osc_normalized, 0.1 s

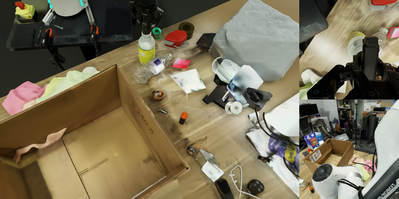R 287 379 209, 0 0 -100, 45 90 0, 32. Camera 876 348 739, -45 3 -89, 7 100 0

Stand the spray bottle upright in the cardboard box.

[-0.001, -0.002, 0.118, 0.003, 0.003, -0.001, 1.00]
